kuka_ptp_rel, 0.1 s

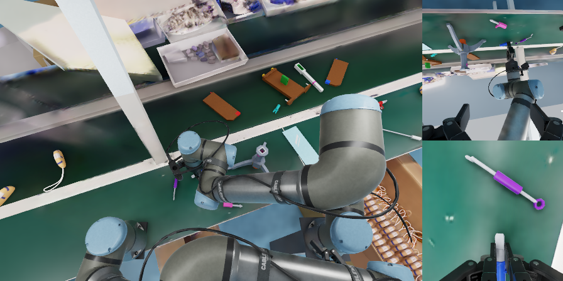R joints -14 -113 -109 -48 90 317, 268 119 28, 0 1 -100, 88 48 1, 15. L joints -191 -137 -44 -156 137 24, -50 -188 296, 82 49 -30, -48 87 11, 88. Camera -80 39 1008, 46 1 -89, -1 -100 -2

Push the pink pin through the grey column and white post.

R: PTP_REL {A1 -0.01, A2 -0.10, A3 0.04, A4 0.06, A5 0.00, A6 -0.01}
R: GRIP(0.4)
